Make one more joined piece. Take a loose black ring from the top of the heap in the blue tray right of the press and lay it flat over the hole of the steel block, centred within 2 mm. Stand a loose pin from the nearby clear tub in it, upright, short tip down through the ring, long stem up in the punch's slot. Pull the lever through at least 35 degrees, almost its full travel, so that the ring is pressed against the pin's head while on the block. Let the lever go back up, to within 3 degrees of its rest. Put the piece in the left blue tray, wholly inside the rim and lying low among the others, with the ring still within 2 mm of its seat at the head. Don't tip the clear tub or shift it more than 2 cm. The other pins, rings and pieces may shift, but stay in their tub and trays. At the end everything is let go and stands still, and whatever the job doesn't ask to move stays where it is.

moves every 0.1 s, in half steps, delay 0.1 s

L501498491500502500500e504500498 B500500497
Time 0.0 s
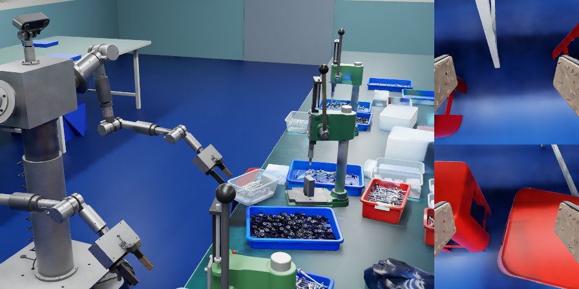C519 R448726583568567470461499408078e311688637 L515738790568569473461502408078e381690849 E500530

R502496495 L505484465499508498500e516500497
R504496494 L504474433497516499500e533498495
R503498497 L500462398497524499500e548496491
R503498497 L494450372497532499500e561492485
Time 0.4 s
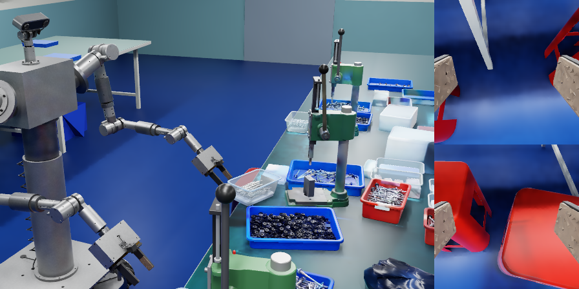C519 R448726583568567470461499408078e311688637 L514736780565569467454501411078e385690848 E500530

R501498497 L484440348497540499500e574488480
L472432336499544498500e583482476
L457424325501550497500e592476472
L440422326503556497500e597468468
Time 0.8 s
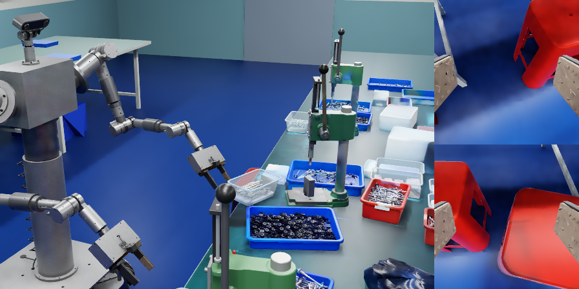C519 R448726583568567470461499408078e311688637 L508725746551568448429499429078e400687843 E500530

L424422335507560495500e600460464
L408424348510562492500e601450462
L398428365511564491500e600442458
L390438388516564491500e598434454
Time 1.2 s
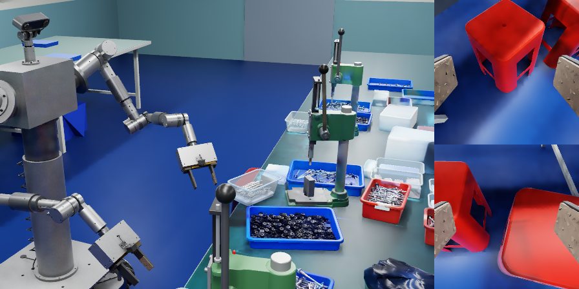C519 R448726583568567470461499408078e311688637 L489710712526570434405505468078e420678836 E500530

L390446414518564490500e594424454
L394452438519562490500e587418455
L402462463523560488500e579412456
L413468485522558491500e569412458
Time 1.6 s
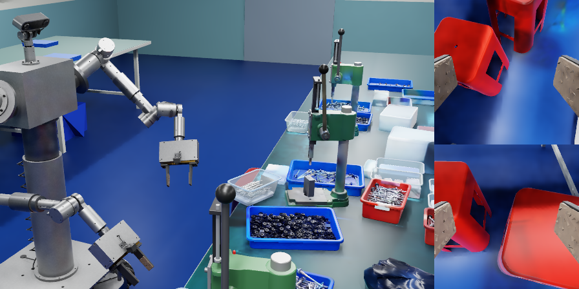C519 R448726583568567470461499408078e311688637 L465701695499579438402511516078e438663827 E500530

L427472502522554491500e562408463
L441474514522548491500e552408465
L454476526523542493500e543412469
L466476532521536493500e537418474
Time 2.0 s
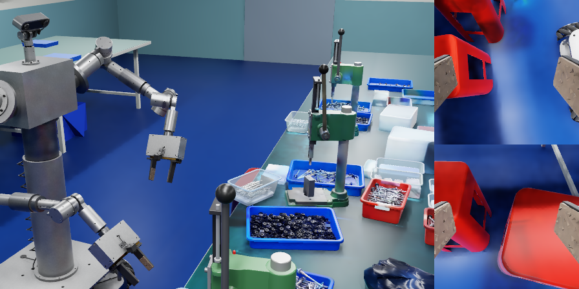C519 R448726583568567470461499408078e311688637 L448697697483588456416510554078e450645819 E500530

L475474534519532494500e529422477
L482476534516528497500e523432482
L490478533514522498500e518440486
L494480526512516497500e513452490
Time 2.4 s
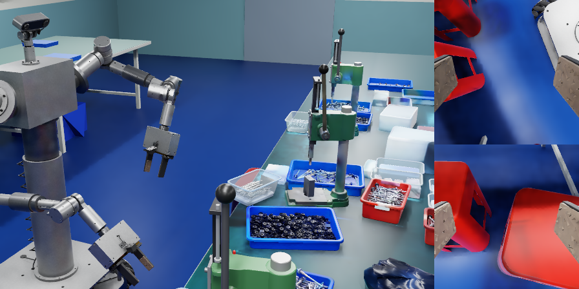C519 R448726583568567470461499408078e311688637 L442693704477594474431503572078e456630814 E500530

L497484519507512497500e508466494
L500490511504508498500e506480498
L502494506e503490501
L503496503
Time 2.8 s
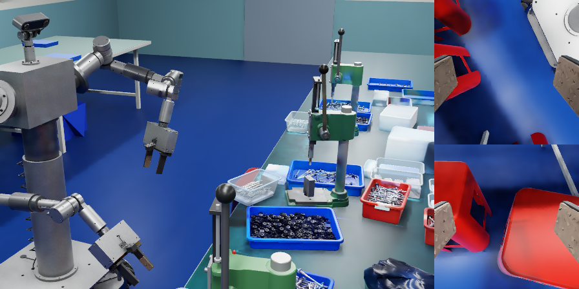C519 R448726583568567470461499408078e311688637 L441691707476595480436500577078e457624812 E500530

hold
hold
hold
hold
hold
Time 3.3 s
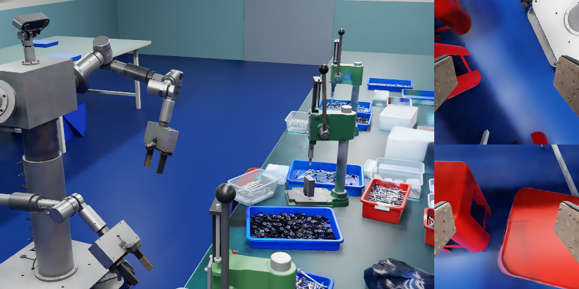C519 R448726583568567470461499408078e311688636 L442691707476595480436500577078e458623813 E500530

hold
R506490504500498500500e501500493
R521462519501490497500e503496477
R535430542501480493500e503490455
R541406565499470492500e503484436
R535400587500462496500e505478424
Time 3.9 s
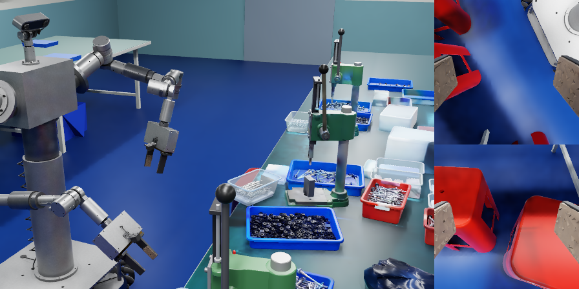C519 R453717590573565478470502405078e312687630 L442691707476595480436500577078e458623813 E500530

R522402608499458498500e508470416
R501414621498454501500e505466413
R480436623497452508500e503460414
R462458611496456510500e502460423
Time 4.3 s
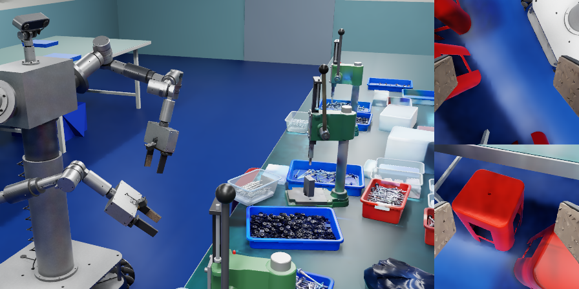C519 R455698614576565503503502400078e312681613 L442691707476595480436500577078e458623813 E500530

R453472594496460510500e499462435
R455488569498470510500e499470451
R471494540499482507500e499482472
R488498514499494503500e501494491
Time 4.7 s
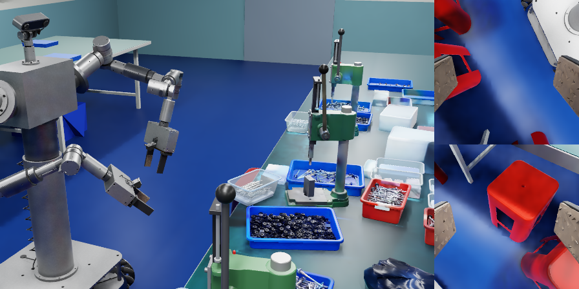C519 R447692632568570521528501404078e313674601 L442690707476595480436500577078e458623813 E500530

hold
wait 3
B505501501
B510501501
B515502501
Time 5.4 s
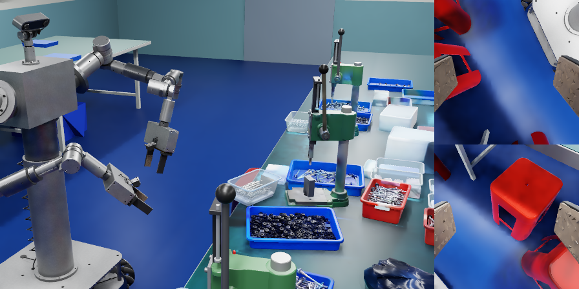C519 R446692633567571522530501405078e313673600 L442690707476595480436500577078e458623812 E500530

B518503502
B518503502
B518503502
B518503502
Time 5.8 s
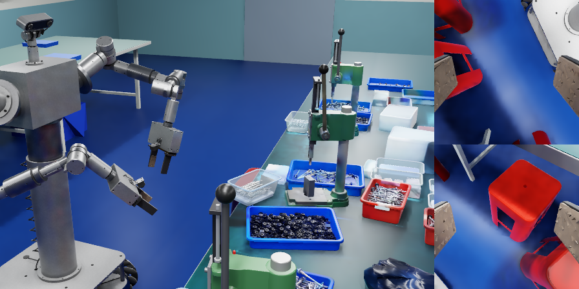C519 R450692632567571522530501405078e317673599 L447690706476595480436500577078e462623811 E500530

B518503502
B518503502
B518503502
B518503502
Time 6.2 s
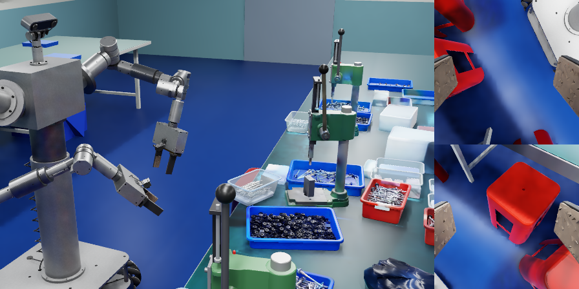C519 R455692631567571522530501405078e322673597 L451690705476595480436500577078e467623810 E500530

B518504502
B518504503
B518504503
B518503502
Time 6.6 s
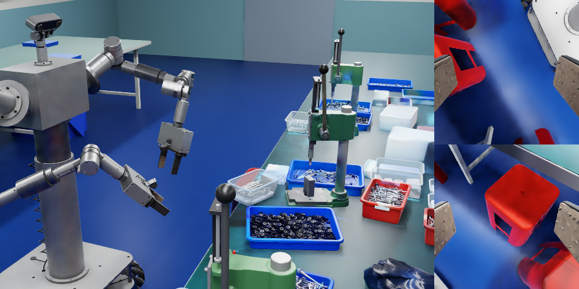C519 R461692631567571522531501405078e328673596 L456690704476595480436500577078e471623810 E500530

B518503502
B518503502
B518503502
B518503503
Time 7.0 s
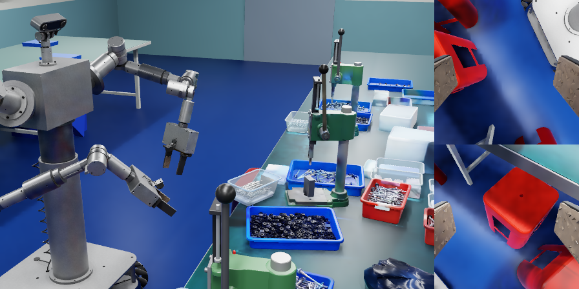C519 R466692630567571522531501405078e333673595 L461690704476595480436500576078e475623809 E500530

B518503503
B518503503
B518503502
B518503502
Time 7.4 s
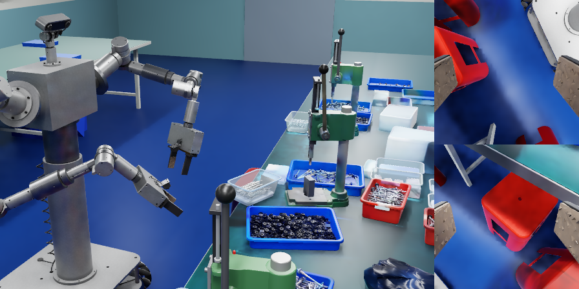C519 R471692629567571523532501405078e339673594 L466690703476595480435500576078e480623809 E500530

B517503502
B517504502
B518504503
B518504503
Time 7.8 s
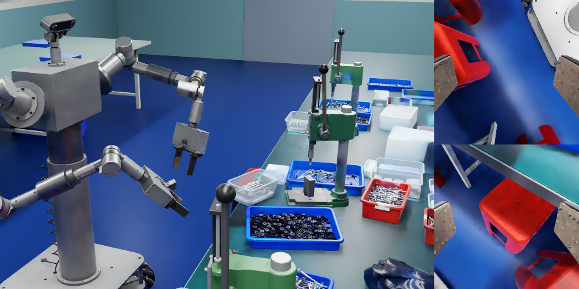C519 R476692629567571523532501405078e344673593 L471690703477595480435500576078e484623808 E500530

B518503503
B518503502
B518503502
B518503502
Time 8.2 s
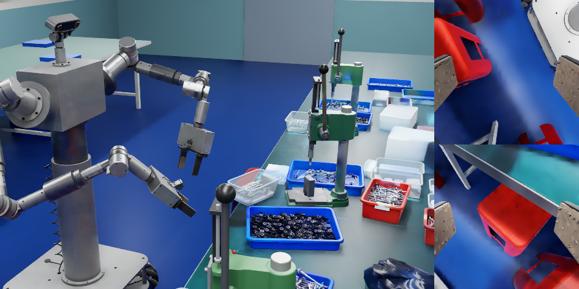C519 R481692628566571523533501405078e349673592 L476690702477595480434500575078e489623808 E500530

B518503502
B518503503
B518503503
B518503503
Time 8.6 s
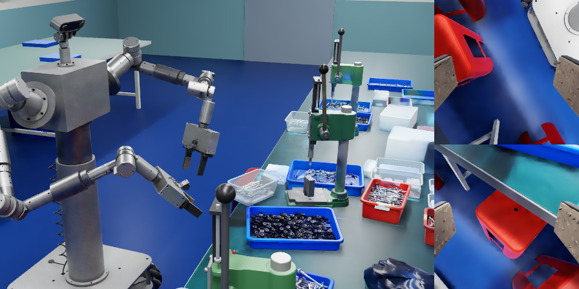C519 R487692628566571524533501406078e355673591 L481690702477595480434500575078e493623807 E500530

B518503502
B518503502
B518504502
B518504502
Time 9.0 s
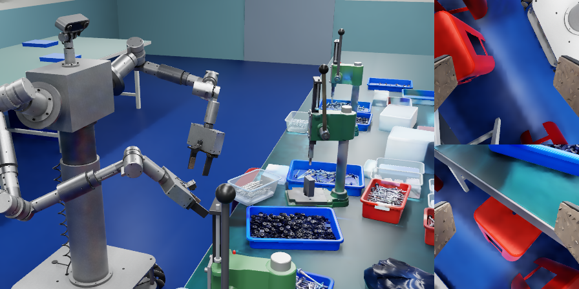C519 R492692627566571524533501406078e360673589 L486690701477595480434500575078e497623807 E500530

B518504502
B518503503
B518503503
B518503503
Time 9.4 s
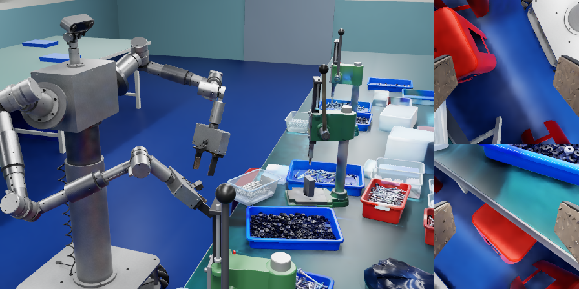C519 R497692627566571524534501406078e365673589 L491690701477595479433500575078e502623807 E500530

B518503502
B518503502
B518503502
B518503502
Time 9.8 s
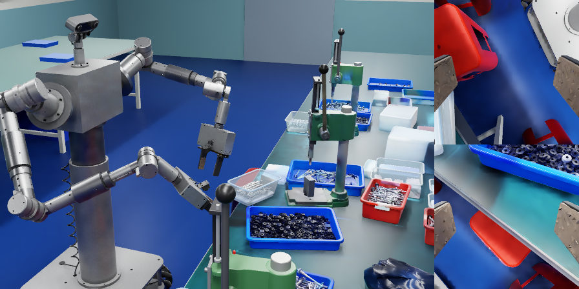C519 R502692627566571525534501406078e371673588 L495690700477595479433500574078e506623806 E500530

B518503502
B518503502
B518503503
B518503503
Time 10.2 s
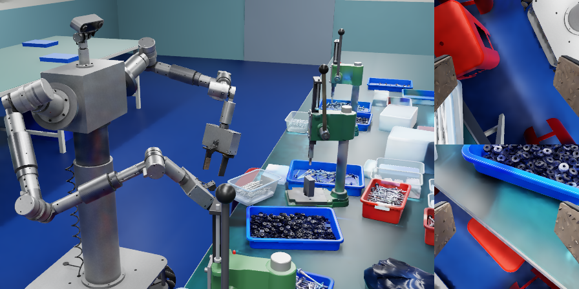C519 R507692626566571525535501406078e376673587 L500690700477595479433500574078e511623806 E500530

B518504502
B518504502
B518504502
B518503502
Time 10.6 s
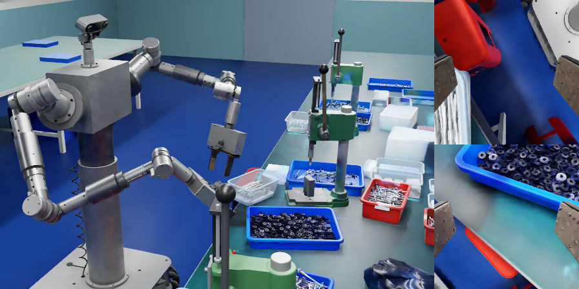C519 R513692626566571525535501406078e382673586 L505690700477595479432500574078e515623806 E500530

B518503503
B518503503
B518503503
B518503502
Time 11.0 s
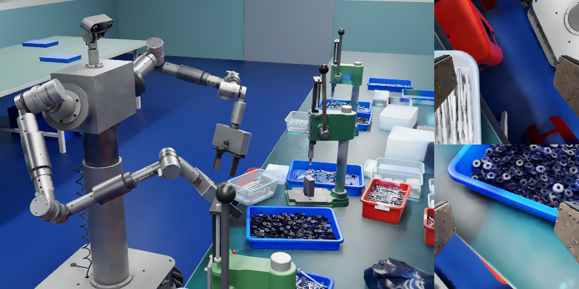C519 R518692626566571526536501407078e387673585 L510690699477595479432500573078e520623805 E500530

B518503502
B518503502
B518503503
B518503503
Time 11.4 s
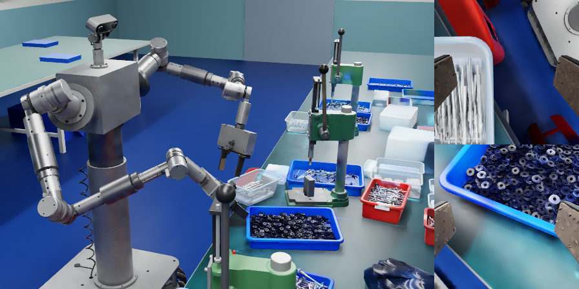C519 R523692625566571526536501407078e392673584 L515690699477595479432500573078e524623805 E500530

B518503502
B518503502
B518503502
B518503503
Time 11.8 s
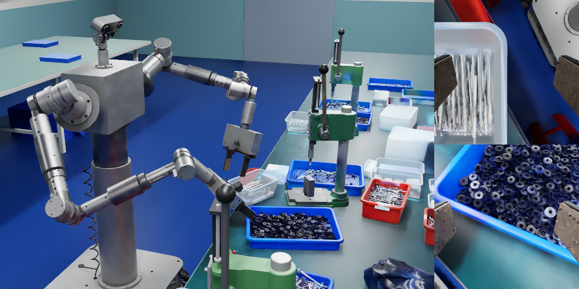C519 R528692625565571526536501407078e398673583 L520690699477595479431500573078e528623805 E500530

B518504503
B518504503
B518504502
B518503502
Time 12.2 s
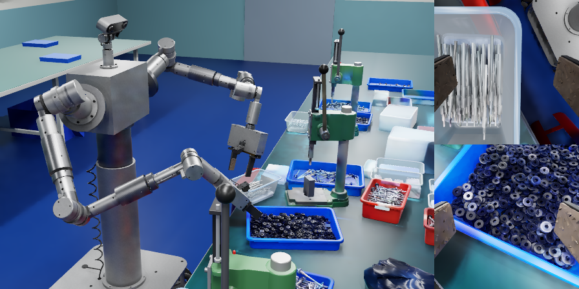C519 R534692625565571526537501407078e403673582 L525690698478595479431500572078e533623805 E500530

B518503502
B518503502
B518503503
B518503503
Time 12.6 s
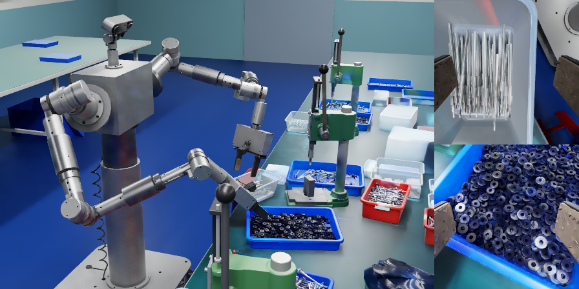C519 R539692625565571527537501407078e409673581 L530690698478595479431500572078e537623804 E500530

B518503502
B518503502
B518503502
B518503502
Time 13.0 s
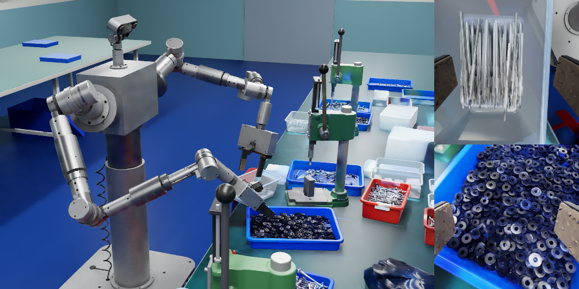C519 R544692624565571527538501407078e414673581 L535690698478595478430500572078e542623804 E500530

B513503502
B508502501
hold
hold
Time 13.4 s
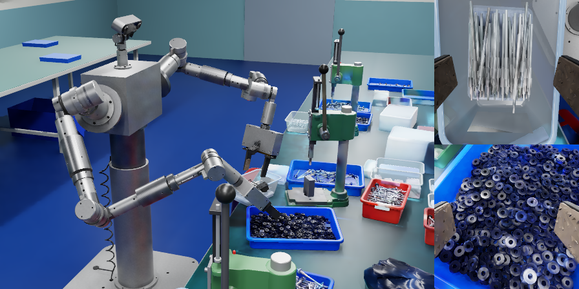C519 R548692624565571527538501407078e418673580 L538690698478595478430500572078e545623804 E500530

hold
hold
R504504505501500497460 L504502505501500497460
R506506511503500495460 L508506510504502494460
R509508516503500491463 L510508518510502491460
